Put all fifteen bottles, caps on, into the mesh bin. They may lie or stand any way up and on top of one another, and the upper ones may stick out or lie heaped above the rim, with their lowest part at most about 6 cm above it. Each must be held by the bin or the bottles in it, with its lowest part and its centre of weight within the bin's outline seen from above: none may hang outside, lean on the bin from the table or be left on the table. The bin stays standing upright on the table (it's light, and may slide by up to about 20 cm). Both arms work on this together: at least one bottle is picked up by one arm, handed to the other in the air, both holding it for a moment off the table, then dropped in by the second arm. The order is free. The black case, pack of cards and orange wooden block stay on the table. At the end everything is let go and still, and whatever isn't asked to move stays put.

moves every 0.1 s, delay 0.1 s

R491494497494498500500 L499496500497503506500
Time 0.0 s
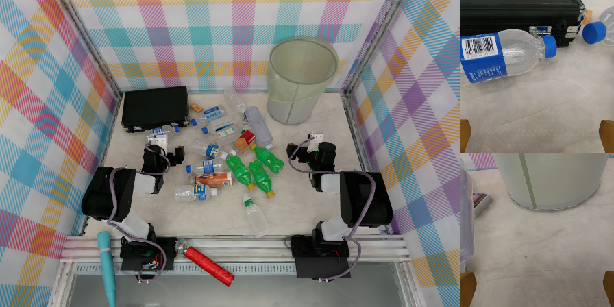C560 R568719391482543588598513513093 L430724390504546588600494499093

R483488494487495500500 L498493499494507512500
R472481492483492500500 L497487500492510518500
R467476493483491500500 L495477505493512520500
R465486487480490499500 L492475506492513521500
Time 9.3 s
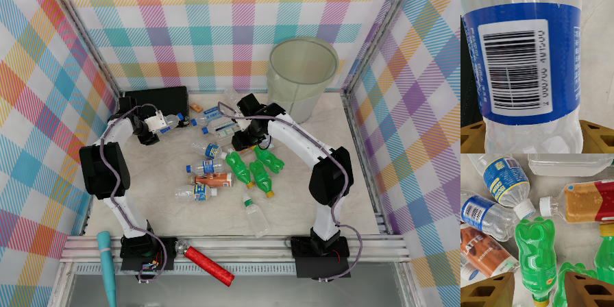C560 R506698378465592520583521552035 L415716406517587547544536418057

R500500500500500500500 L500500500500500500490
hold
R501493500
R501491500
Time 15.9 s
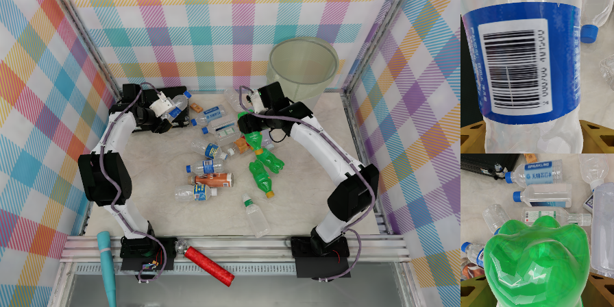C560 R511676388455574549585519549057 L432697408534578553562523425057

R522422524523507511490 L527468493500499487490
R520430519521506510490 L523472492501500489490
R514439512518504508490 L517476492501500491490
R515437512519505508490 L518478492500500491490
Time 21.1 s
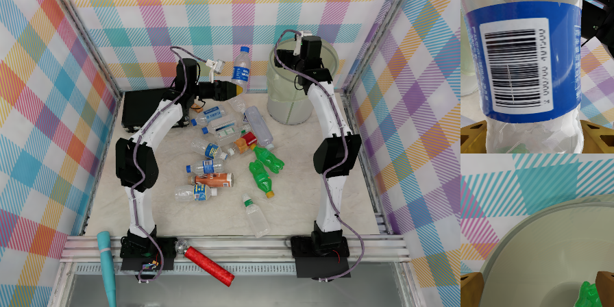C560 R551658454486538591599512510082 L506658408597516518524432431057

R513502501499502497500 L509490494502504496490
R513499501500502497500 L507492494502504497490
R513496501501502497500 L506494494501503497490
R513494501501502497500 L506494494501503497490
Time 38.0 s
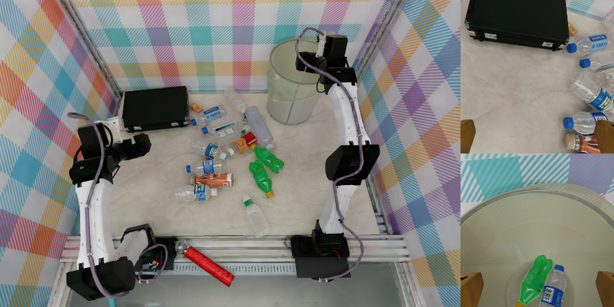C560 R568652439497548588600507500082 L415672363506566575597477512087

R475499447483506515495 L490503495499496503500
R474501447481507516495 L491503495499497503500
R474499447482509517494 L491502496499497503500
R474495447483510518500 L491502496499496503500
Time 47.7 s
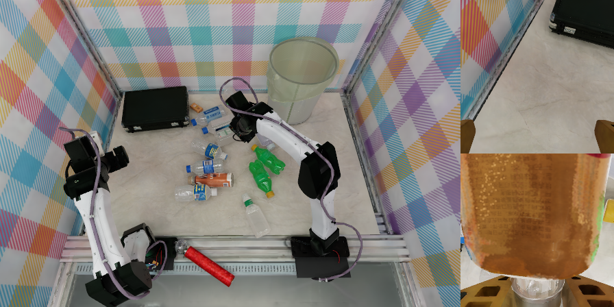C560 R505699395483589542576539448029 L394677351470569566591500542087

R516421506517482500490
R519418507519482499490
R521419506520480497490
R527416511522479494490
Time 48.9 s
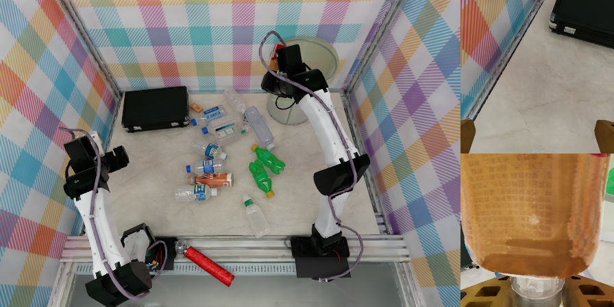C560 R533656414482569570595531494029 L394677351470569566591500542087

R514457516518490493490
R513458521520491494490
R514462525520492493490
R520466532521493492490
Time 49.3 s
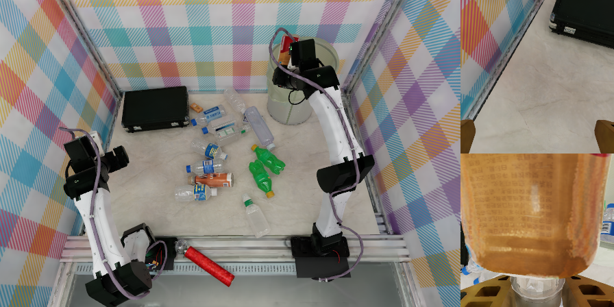C560 R543651420485563576598521502029 L394677351470569566591500542087

R525470535521494492490
R524475536521495492490
R522480536521495492490
R520484535521495492490
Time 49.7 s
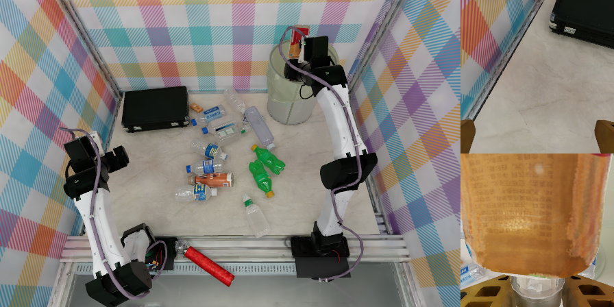C560 R554653429491557582599512503029 L394677351470569566591500542087

R520484536521495492490
R511477527519495495490
R508476525519496496490
R505478522519496496490
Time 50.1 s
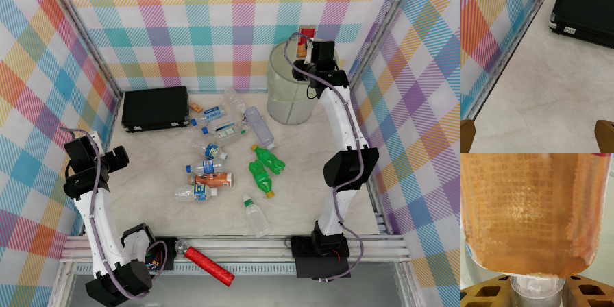C560 R561657435495552585600506503029 L394677351470569566591500542087

R506482521518496496490
R504477517516496497490
R503472515516496498526
R500473513516496499526
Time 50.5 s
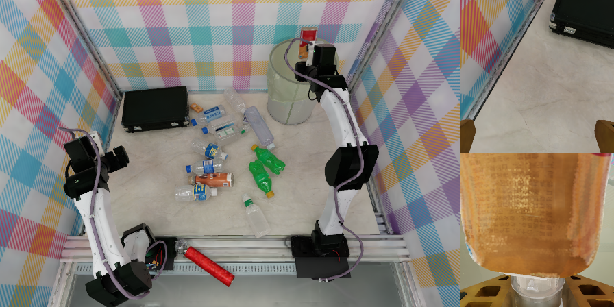C560 R564660439497548588600502503034 L394677351470569566591500542087

R498479512515496499520
R498482510513496499500
R498478509513496499500
R499475509514496499500
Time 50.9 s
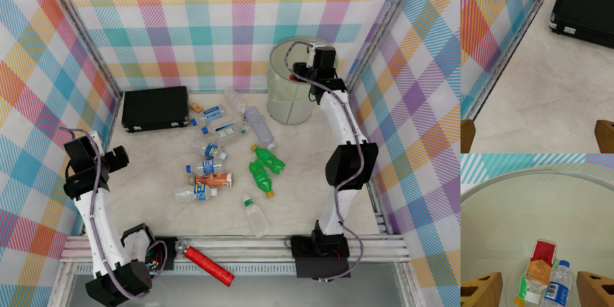C560 R566663442497545589600501503054 L394677351470569566591500542087

R499477509513497499500
R499478508512497499500
R497475506512496499500
R496475505511496499500
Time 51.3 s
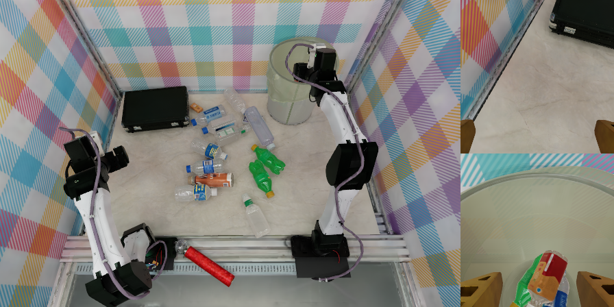C560 R567664443498542591600500503054 L394677351470569566591500542087

R495476504510496500500
R494475503510496500500
R494475503510496500500
R494475503509496500500
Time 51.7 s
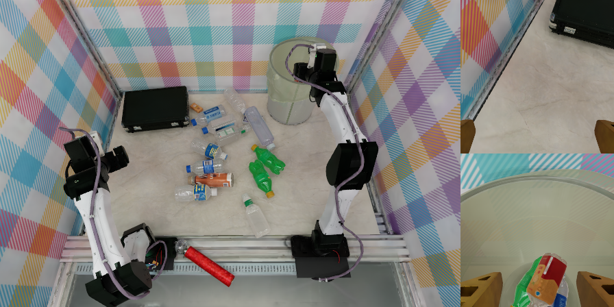C560 R567664444497541591600500503054 L394677351470569566591500542087

R495476502508497500500
R497479501507498500500
R498482500506499500500
R499485499504499500500
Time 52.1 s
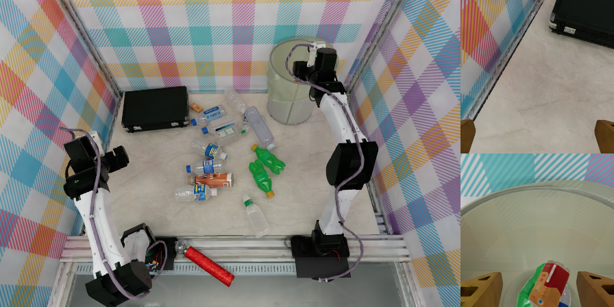C560 R566661445495536593600500506054 L394677351470569566591500542087

R500489498
R500491497
R500491497
R501491497
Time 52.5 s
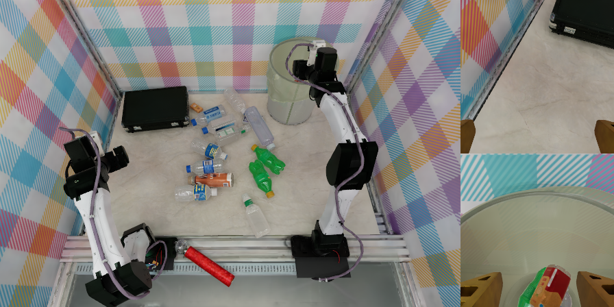C560 R565660445494535593600499506054 L394677351470569566591500542087

R501492497
R501493498
R501495498
R501498499
hold
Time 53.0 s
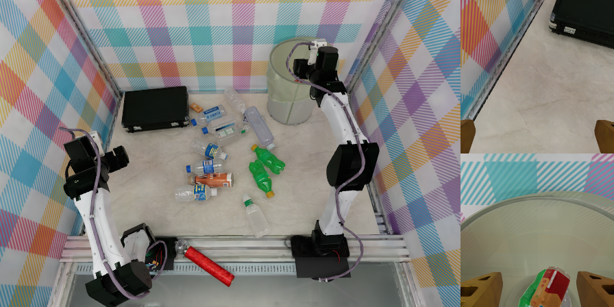C560 R565658444494534594600499506054 L394677351470569566591500542087

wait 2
R500493487 L509502504497501497500
R498487473498500500500 L517504509496502493500
R498489473 L516504508496501493500
R495498467495500500500 L518508508495500491500
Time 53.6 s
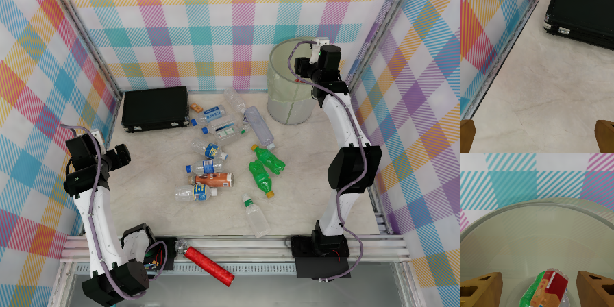C560 R566650439494530595600499506054 L397676354475571566592497539087

R492514466491499500500 L520511507493499489500
R488532462486498500500 L525510509492500488500
R485535460486498501500 L525510511492499488500
R480535459485498501507 L525512510491498488500
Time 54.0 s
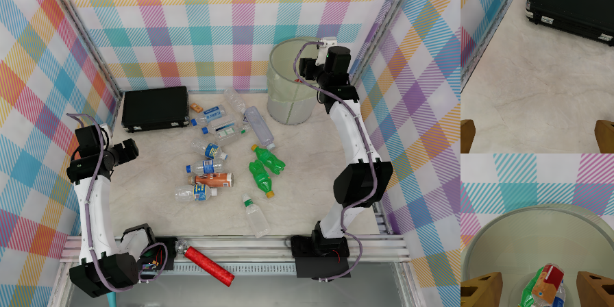C560 R566646427494532595600499507054 L404678359484577562593490537087

R478534459485498502507 L526513510491497488500
R478537460481499502508 L526512509490496489500
R480543461475501503505 L526512509490495489500
R482550462472503502507 L524512509489493490500
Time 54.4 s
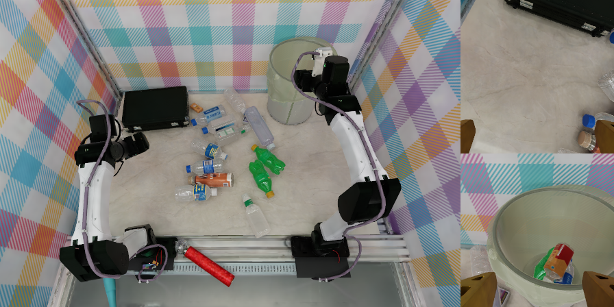C560 R558649414488543590599502512065 L413681365494583555591482538087

R484553461470504501505 L523513508489492490500
R485548460472504500507 L524513508488491490500
R486541458475504499505 L524514508488491491500
R487537458478503498507 L524514508488489491500
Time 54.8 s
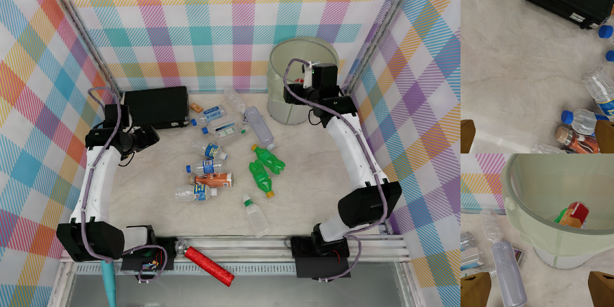C560 R552660403487562577599506513074 L422684371500588547587476544087

R487537458479502497505 L524514507488487491500
R487540458479502496507 L523514506488486492500
R487545458478502495505 L523514506488486492500
R488549457477501494507 L523514506489486494500
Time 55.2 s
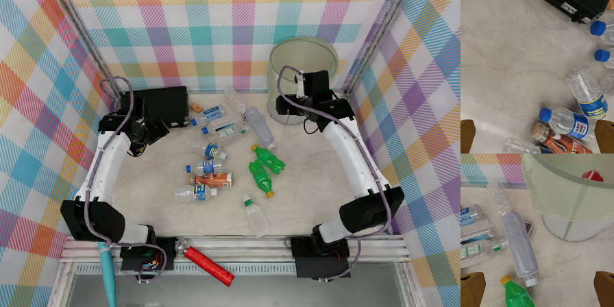C560 R545664393485571569599507515083 L430687376504591541579472554087

R489552456477501493505 L523515506489487494500
R490552456478500491507 L523516506488488496500
R490550456479500491505 L521516506488489497500
R491549456479499490500 L521517506488490498505
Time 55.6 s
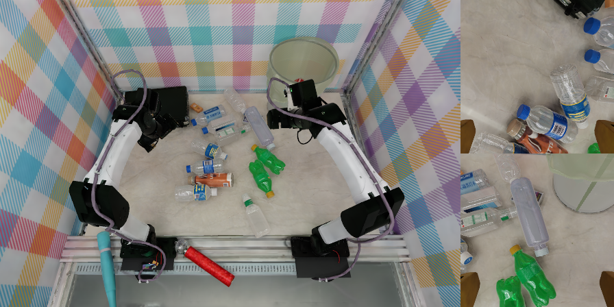C560 R540672383484580558598506519090 L437689381506593536573471562087

R492548456480499489500 L521518505488490498505
R493548456481499488500 L521518505487490499500
R493547455481498487500 L521518505487490500500
R494546455482498486500 L521519504486489500500
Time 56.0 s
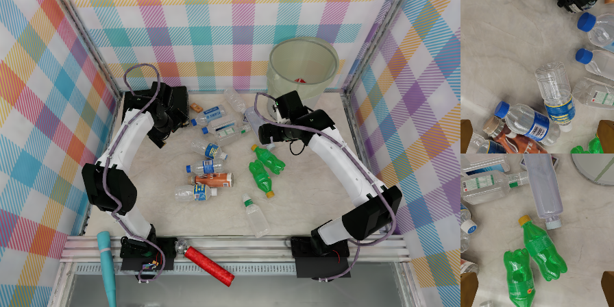C560 R533681372485588546597503525090 L446693389507595530566473570091

R496545456482497485500 L520520502486489501500
R497547456483497484500 L519520501485489502500
R498547456483496482500 L519521500485489502500
R504540466486499484500 L511518494487491503500
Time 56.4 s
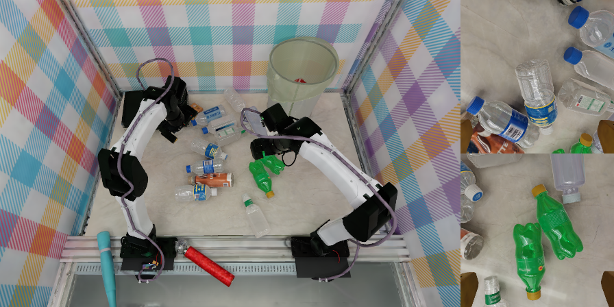C560 R527688361487592536594500534090 L454696395508597524559476577091

R506539469486499483500 L508519492487491504500
R508541472487500483500 L506518491487491504500
R506543470486498482500 L508518494487492504500
R509540474487499483500 L505518490488494504500
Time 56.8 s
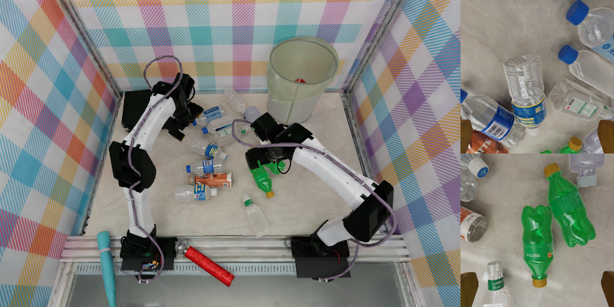C560 R524692356489594532593498537090 L457698397507598521554479582091

R511537478488500482500 L503518488488495505500
R513535479488501482500 L501516487488495505500
R512536479488501482500 L502515489489495505500
R513534479489501482500 L501517488489495505500
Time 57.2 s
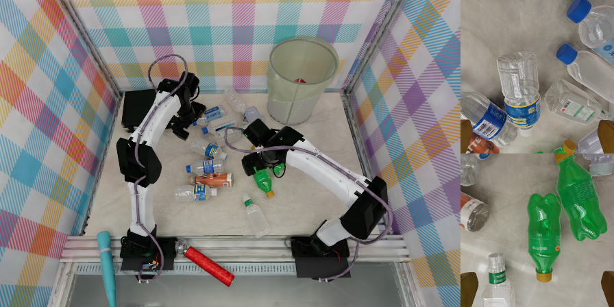C560 R522696354493596528592496540090 L460699399506598518550481585091

R514532480490501482500 L501517486488496505500
R515531480490501482500 L501516487489496505500
R516531481490501482500 L501516487489497505500
R517530482490501482500 L500516486489497505500
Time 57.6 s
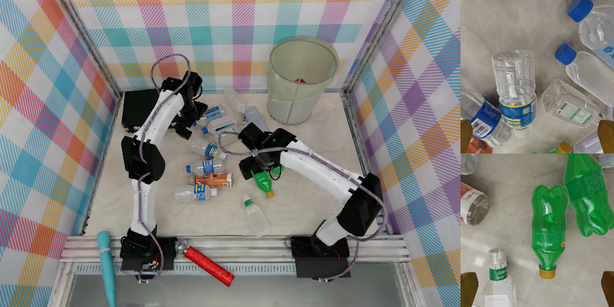C560 R520699352496597525591493542090 L461701400506599515547484587091

R518527483491502483500 L498515485490498505500
R518525484492502484500 L497514484490498505500
R519523485492502485500 L496513484491499505500
R519522486493502485500 L497513484491499505500
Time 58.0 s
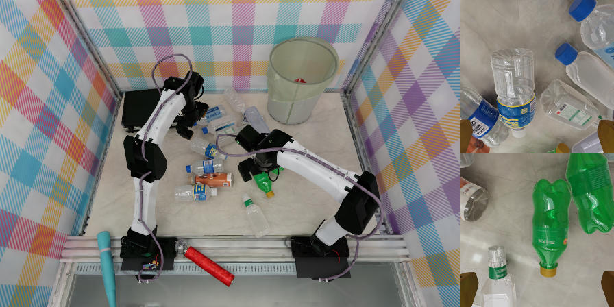C560 R520700351497597524591492542090 L461701400505599514546485588091

R519522486493502485500 L497513485491500505500
R519522486493502485500 L497512486492500505500
R517520487493501487500 L497508490494500504500
R514513490495501491500 L497503494497500502500
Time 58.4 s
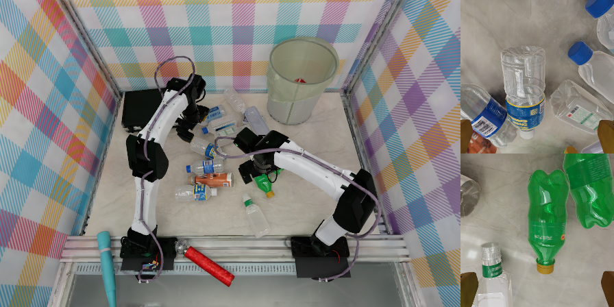C560 R523704349506598520590486541090 L461704396502600508546492588091

R509505494497501495500 L497500497
R504501497
hold
hold
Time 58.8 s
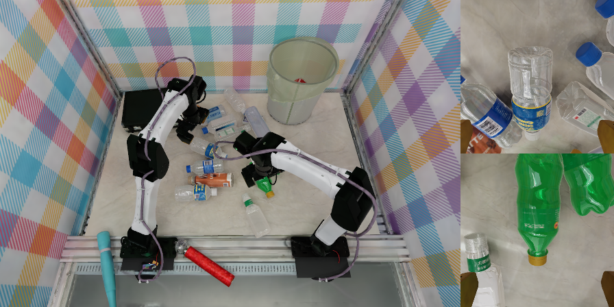C560 R525705347511598517590483541090 L461704396501600506546494589091

hold
hold
hold
hold
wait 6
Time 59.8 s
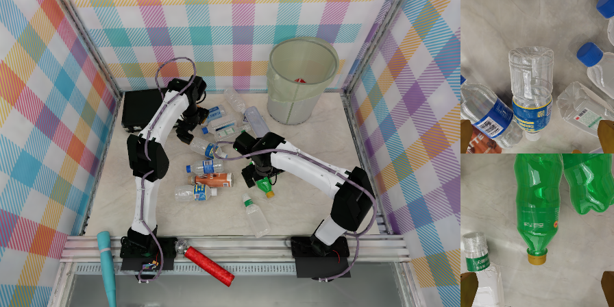C560 R525705347511598517590483541090 L461705395501600506546494589091

L501498501
L501498501
L501498501
R500511502 L501510501
R501523504 L502521502499500500500
R502534506 L502530503
R502540508 L504529507501499499500
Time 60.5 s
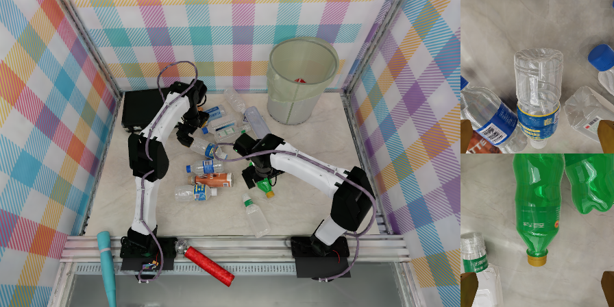C560 R527712346513598515589482541090 L460712394499600501546499589091

R499539512502500503493 L504532508501499499500
R499538514503501504493 L505531510
R498535515503501504495 L505533509
R497532514503501504500 L505532508
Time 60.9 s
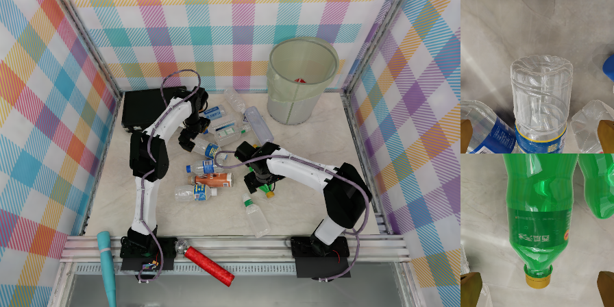C560 R528723347514598515590481540084 L460721394499600501546500589091

R497527513503501504500 L504529508
R497518511503500504500 L504520509
R498514510503500504500 L504519508
R499513509502500503500 L504519506
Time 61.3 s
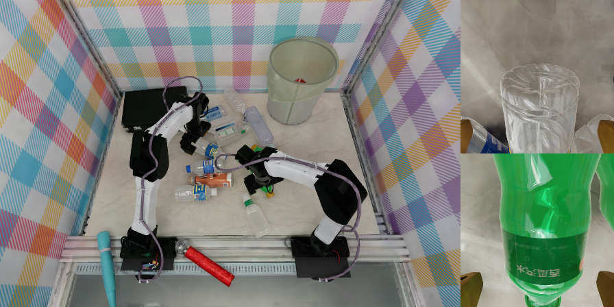C560 R527728349513598516590482539083 L461725395500600503546497589091

R501515508 L503521503
R502515507 L502521503
R502514506 L502521503
R501513506501500502500 L502521503
